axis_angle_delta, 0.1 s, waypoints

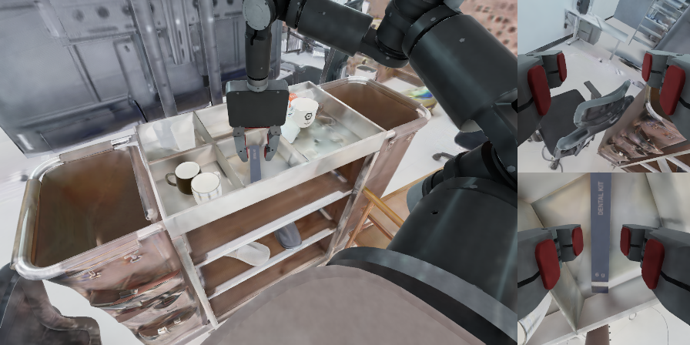R 474 -466 440, 15 -13 -98, -68 -73 0, 57. L 342 496 709, 94 0 -35, 12 -94 33, 106. Base. Head -45 45. Camera 56 -56 952, 50 -50 -71, -71 -71 1

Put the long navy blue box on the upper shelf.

right position: 0.1 0.3 -4.7; rotation: 0.65 0.76 0.03 1.7
left position: 0.0 0.0 0.0; rotation: 0.36 0.02 0.93 0.6
head: 0.3 0.0
